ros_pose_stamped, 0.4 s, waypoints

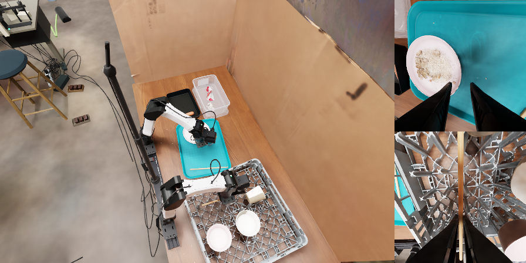R 314 -266 149, 1 -3 -100, -1 -100 3, 7. L 324 123 78, 20 26 -94, 6 -96 -26, 35. Camera 91 -505 1277, 16 50 -85, 95 -31 0
right_pose: {position: {x: 0.3137, y: -0.2664, z: 0.1493}, orientation: {x: 1.000, y: -0.003, z: 0.007, w: 0.013}}
right_gripper: {position: 0.0066}
left_pose: {position: {x: 0.3236, y: 0.1234, z: 0.0777}, orientation: {x: -0.986, y: -0.015, z: -0.105, w: 0.132}}
left_gripper: {position: 0.0346}

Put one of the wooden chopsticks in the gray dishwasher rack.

right_pose: {position: {x: 0.3126, y: -0.2676, z: 0.1354}, orientation: {x: 0.999, y: 0.037, z: 0.023, w: 0.000}}
right_gripper: {position: 0.0000}
left_pose: {position: {x: 0.3240, y: 0.1271, z: 0.0749}, orientation: {x: -0.982, y: -0.023, z: -0.113, w: 0.150}}
